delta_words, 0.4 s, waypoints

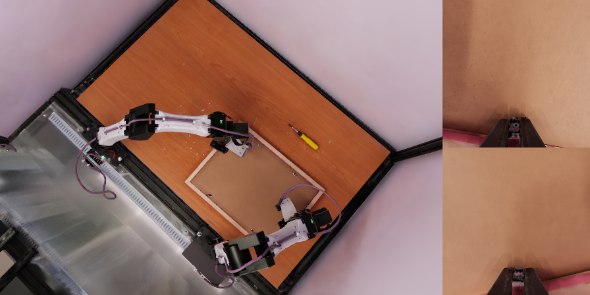R 258 1332 -35, -2 100 0, 89 1 45, 7. L 19 1331 274, 13 99 -6, -51 2 -86, 7. Camera 1357, 0 98 19, 100 0 0

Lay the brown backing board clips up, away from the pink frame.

R left 5 down 3 near 1 tipnear 1 cw 45 close 7 L down 5 near 6 ccw 47 tipright 1 close 7
